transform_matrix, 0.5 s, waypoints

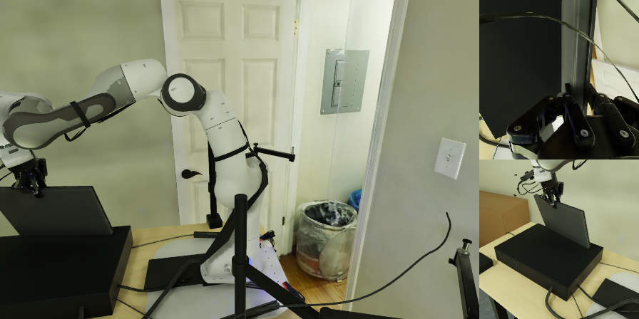R 100 645 229, 34 -6 -94, 92 -19 34, 23. Camera -817 159 643, 92 -16 -35, -17 -98 0
matrix: 0.195 0.921 0.338 0.100 0.981 -0.186 -0.058 0.645 0.009 0.343 -0.939 0.229; gripper: 0.023

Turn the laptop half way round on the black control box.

matrix: 0.041 0.898 0.437 0.097 0.999 -0.035 -0.022 0.627 -0.004 0.438 -0.899 0.207; gripper: 0.000
